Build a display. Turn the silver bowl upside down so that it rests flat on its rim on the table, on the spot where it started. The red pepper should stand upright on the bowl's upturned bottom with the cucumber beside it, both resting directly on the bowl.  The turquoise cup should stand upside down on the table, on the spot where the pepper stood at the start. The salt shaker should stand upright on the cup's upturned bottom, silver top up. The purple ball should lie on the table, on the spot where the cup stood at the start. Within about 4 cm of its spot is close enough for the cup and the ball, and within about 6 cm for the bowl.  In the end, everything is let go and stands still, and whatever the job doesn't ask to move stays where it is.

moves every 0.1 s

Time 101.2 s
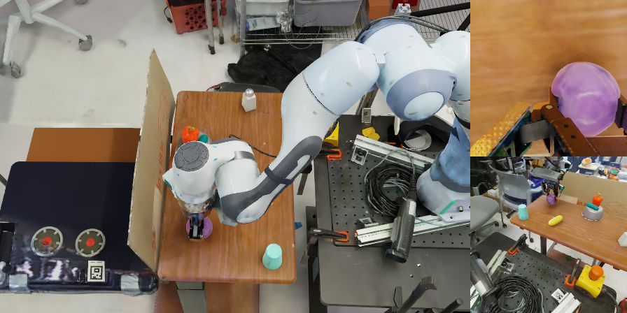C559 R477807381498600499493499400049e578680406

hold
hold
hold
hold
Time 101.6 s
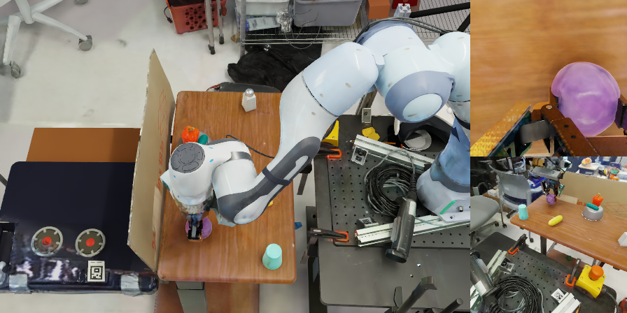C559 R477806381500600500493500400049e577681406

hold
hold
hold
hold
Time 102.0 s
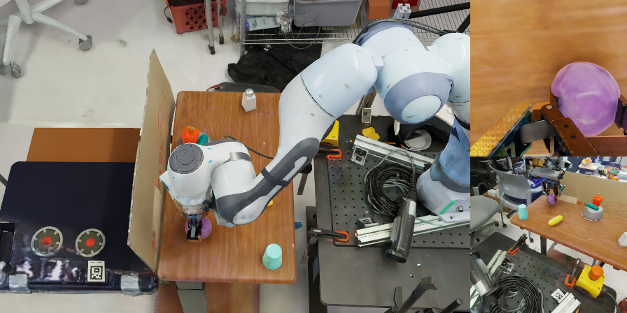C559 R477807381501600500493500400049e577682405

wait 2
R500503500
R500506500500501499490
R499508500
R498510500
R498507500
R498505500
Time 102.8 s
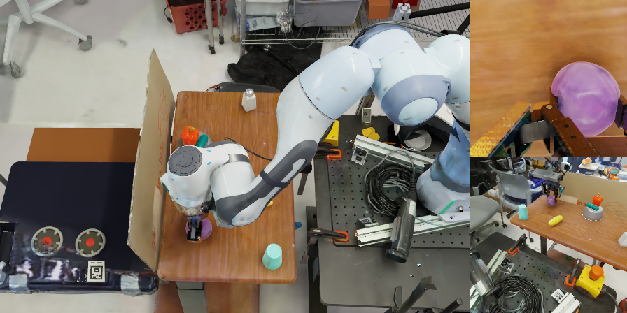C559 R477809381502600501492501400049e576683405

R498502499500500500532
R498501499500500500532
R499501499500500500532
R499501499500500500524
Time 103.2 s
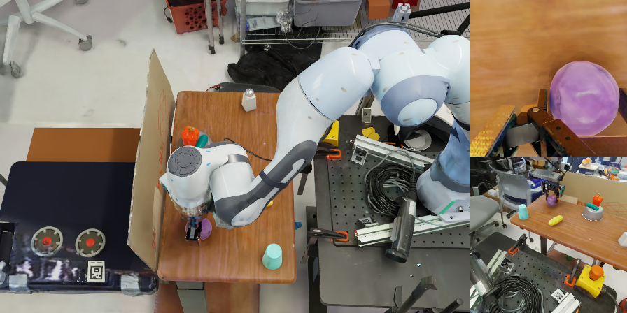C559 R476809381501600501492501400067e576683405

R499501500500500500514
hold
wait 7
R501488500
R501475500
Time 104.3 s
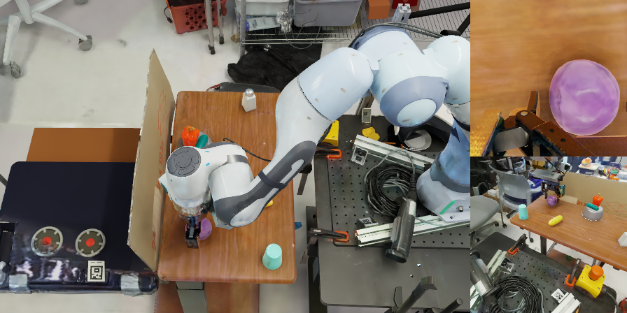C559 R476809381502600501492501400081e576683405

R504462511500497500489
R510452521500494500489
R516459534499493500479
R522470544499492500488
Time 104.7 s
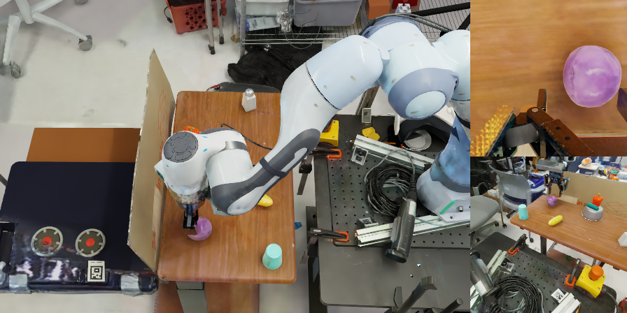C559 R475798387501600502495502400062e579679407

R527482549498492500490
R527491538498494499500
R526493535498493500500
R525493534497493501500
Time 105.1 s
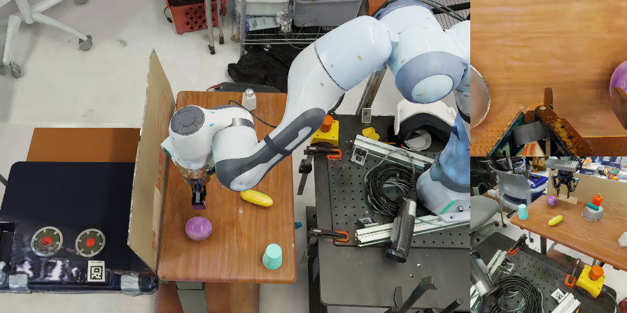C559 R480796400503600503500503400057e583674412

R525492538497492501500
R520492531497493502500
R520492533497493503500
R520492534496492503500
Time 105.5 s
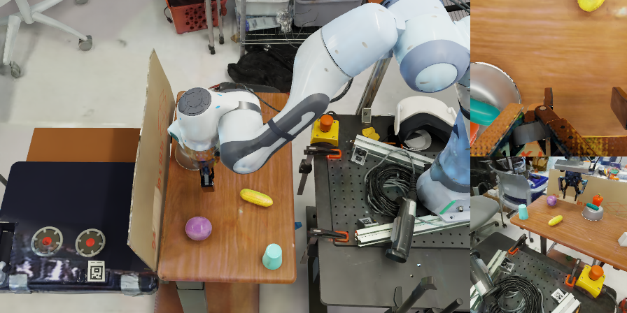C559 R484795412504600504506503400057e586671415

R521492538496492503500
R518492530496494503500
R518492531496494504500
R519492531496493504500
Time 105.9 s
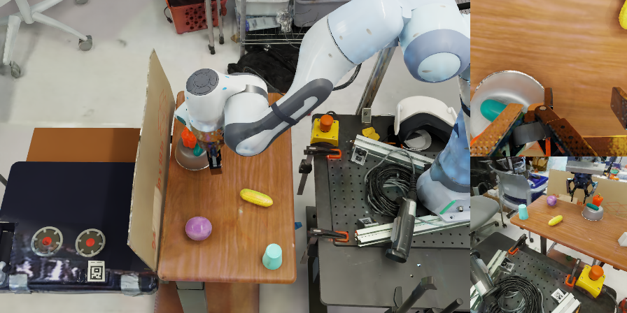C559 R488794424505600504511503401057e589669419

R521492536496492504500
R518493529497494504500
R518492530497494504500
R518492531497493504500
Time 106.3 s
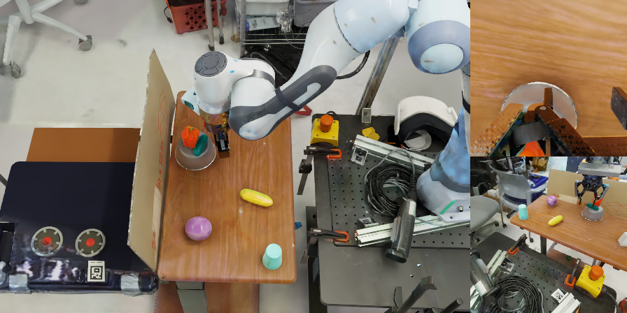C559 R492793434505600504516503401057e592667422

R519492535496492504500
R516493529496494504500
R516493531496494504500
R517493532497493504500
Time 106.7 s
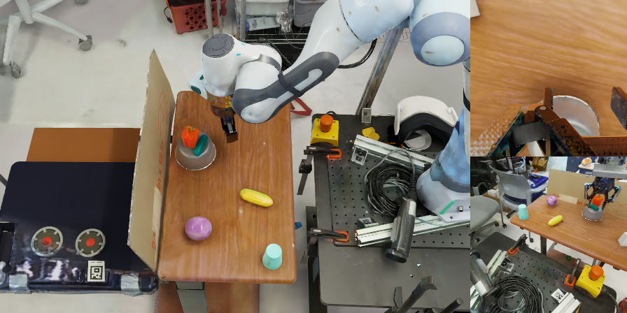C559 R496791445505600503521502402057e594665425

R518492535497492504500
R515493528497494504500
R516493529497494505500
R516493531497493505500
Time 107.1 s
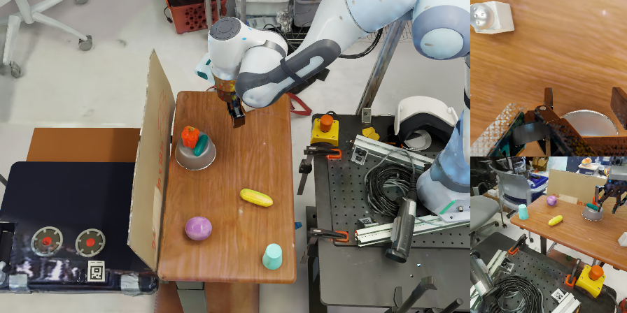C559 R500790458505600503527502404057e597665428

R518492535497492505500
R515493528497494505500
R515493529497494505500
R515493531497494504500
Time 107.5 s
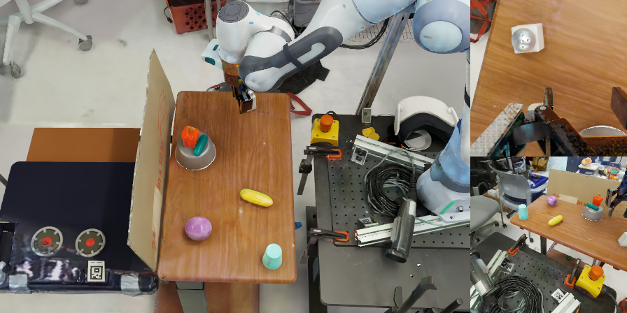C559 R504789469505600503532501405057e599664431

R515493533498494504500
R512494525498495504500
R510495522497495504500
R507495518497495504500
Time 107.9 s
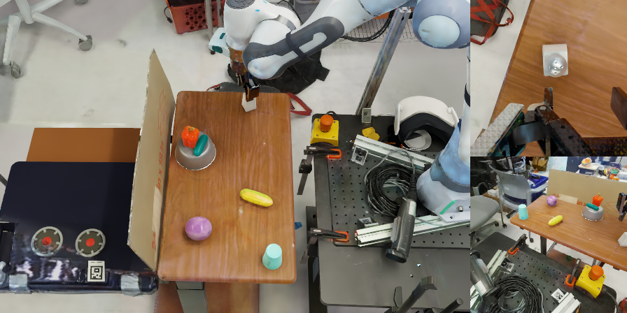C559 R509789478505600503536501407057e600664433

R506496516497495504500
R504496515498495504500
R503497512498496504500
R501500507498496504500
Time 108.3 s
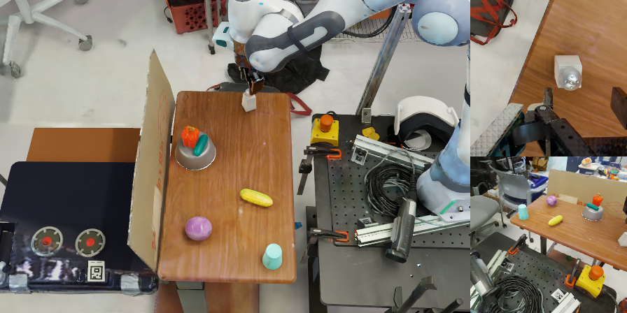C559 R511788483505600503539501408057e601664435

R499503504498497504500
R498506502498497504500
R497509501498497504500
R497511502498497505500
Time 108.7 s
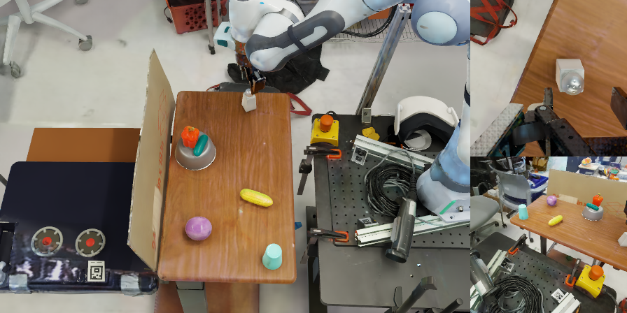C559 R512789484505600503540500409057e601664435

R496510502498497505500
R496507502498498505500
R496505501498498505500
R496503500498498505500
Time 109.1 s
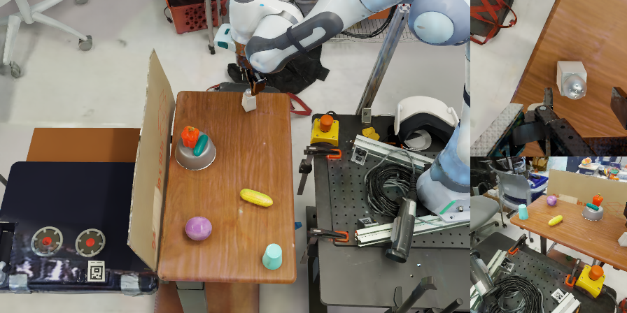C559 R512791485505600502541500409057e600665436

R495502500498499505500
R495502500498499505500
R497502500498499504500
R499502499499499503500
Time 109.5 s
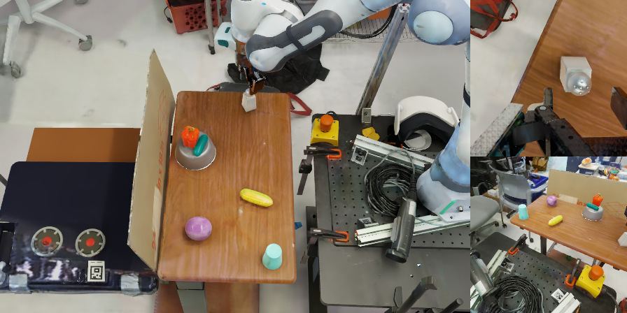C559 R510791485502600501542500409057e600665436

R501501497
R501500496
R501499497
R501497498
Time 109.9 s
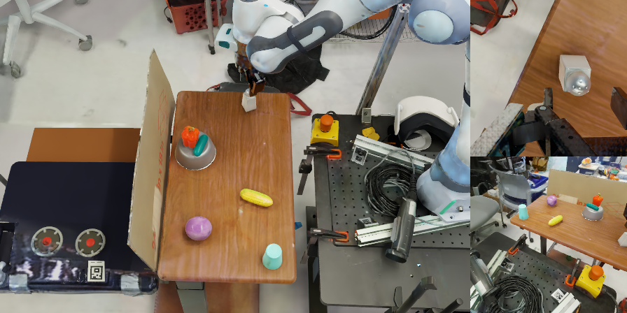C559 R510792485501600501543500410057e600665437

R501497500
R502497500
R502497500
R502497500
R501498500
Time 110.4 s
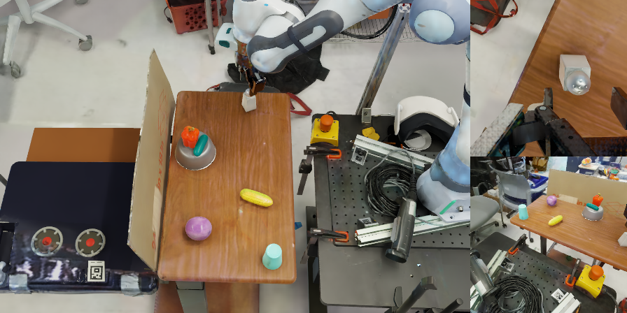C559 R510792485500600501543501410057e600665437

hold
hold
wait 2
R502511500
R503520500499500499500
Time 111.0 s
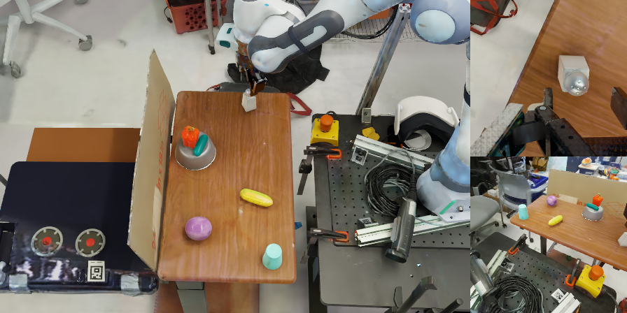C559 R511792484501600501543500410057e601665436

R502520501
R499524503
R496525504
R495525504
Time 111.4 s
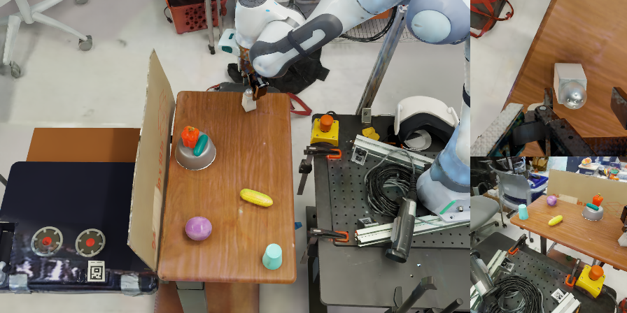C559 R513797484502600500542499409057e599666437

R494524503
R494521504
R495518504
R495516504
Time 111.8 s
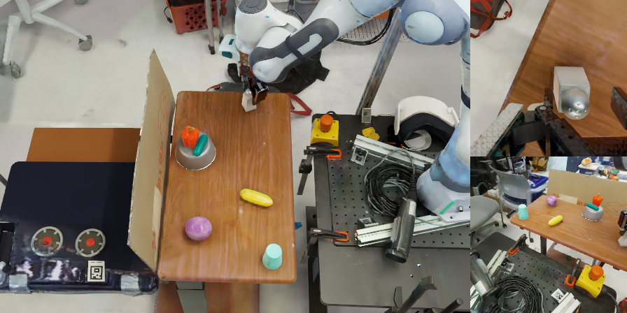C559 R513802484502600499542499409057e597668439

R495516505
R495516505
R495514505
R495512505
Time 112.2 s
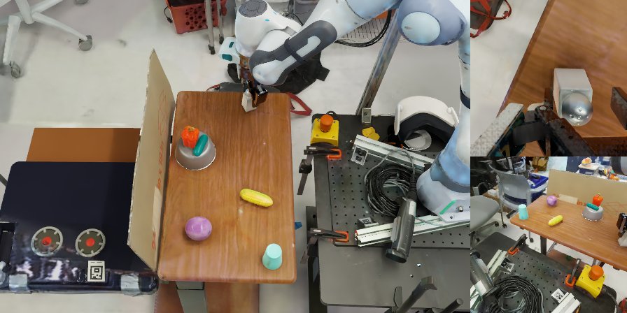C559 R513804484501600499542499409057e596669439

R495509505
R495507505
R495506505
R495506505501500501460
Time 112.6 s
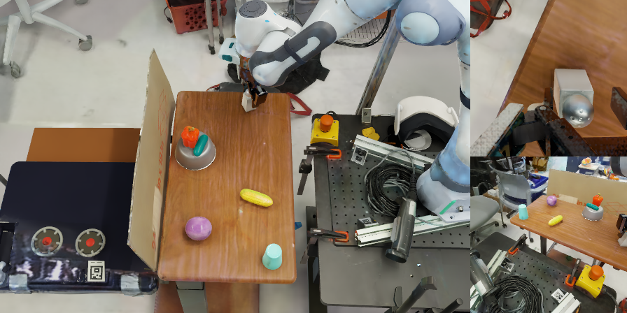C559 R512805484501600499542499409056e596669440

R495506505501499500460
R496505504500499500460
R496503503500499500460
R497501502500500500467
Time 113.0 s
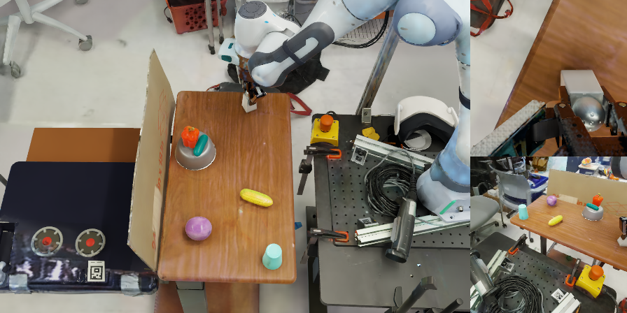C559 R512806485501600500543499410030e595670440

R498501501500500500470
R500501500500500500470
R500501499500500500470
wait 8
R501490496
R502479493
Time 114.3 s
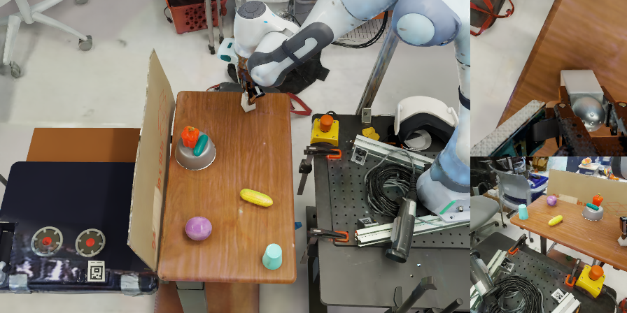C559 R511806485500600500543500410030e595670440

R503476478
R506473465
R510473457
R514475450
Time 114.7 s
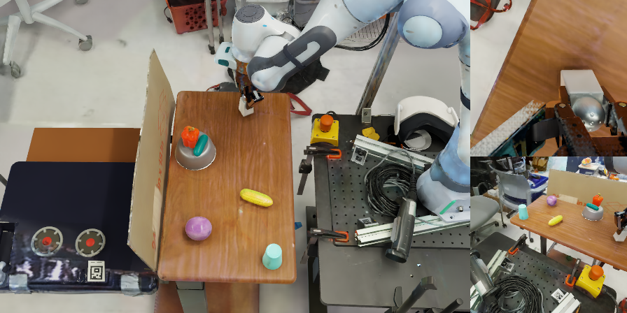C559 R509803477500600500545500411030e596668436

R516476447
R517478447
R516480459
R515481460
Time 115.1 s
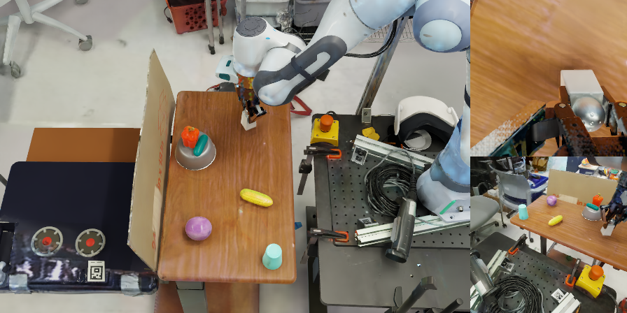C559 R511800464501600500545499411030e599664431

R515481459
R514481454
R513483463
R513482461
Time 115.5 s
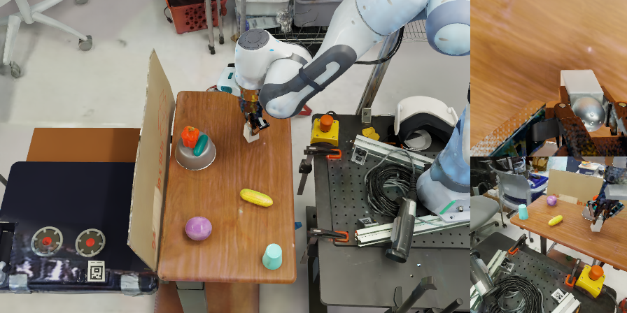C559 R512798451502600499545499411030e602661426

R513482461
R513482456
R512483464
R512483462
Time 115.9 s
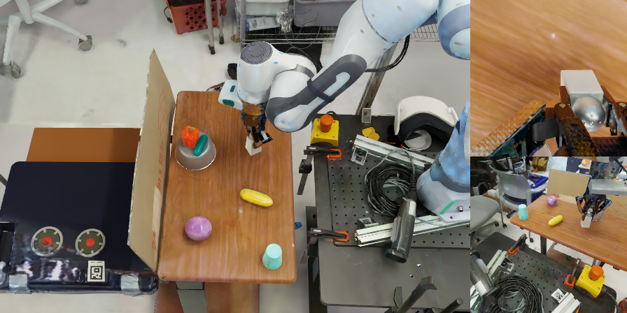C559 R514796439502600499545498411030e604659422

R513483461
R513482457
R512484465
R512483464
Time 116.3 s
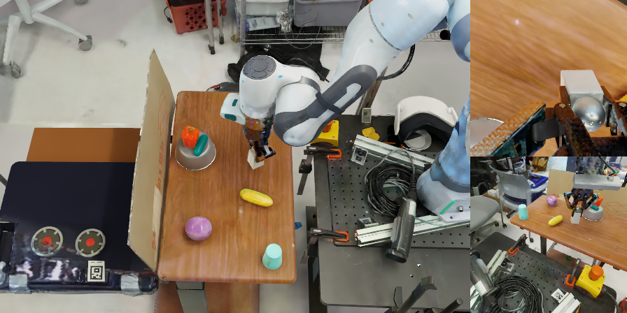C559 R515795427502600499545498411030e607657419

R512483463
R513483458
R512484466
R512484464
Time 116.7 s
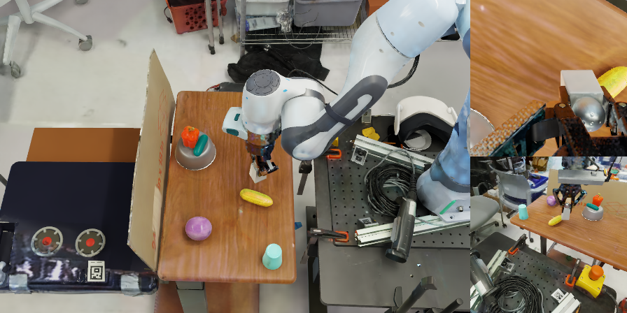C559 R516793417501600499545499411030e609656416

R513483463
R513483458
R513484467
R513484466
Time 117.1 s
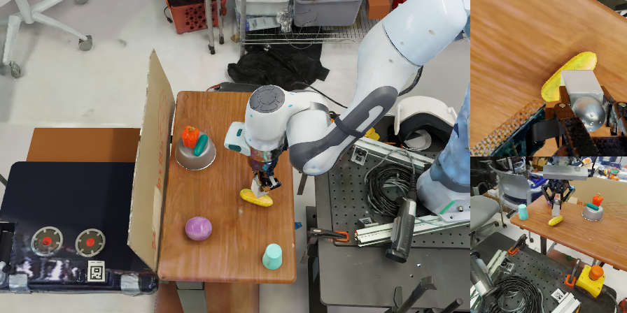C559 R517791405501600499545499411030e611655413

R514483465
R514483460
R514484468
R515484467
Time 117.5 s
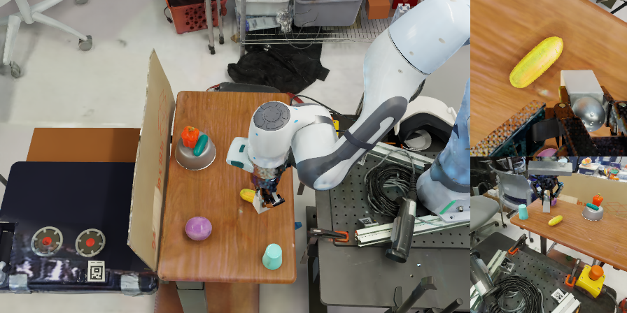C559 R518790392499600499545499411030e612654410

R515483466501503499490
R516483461501503498490
R515483470501502498490
R514483468502502498490
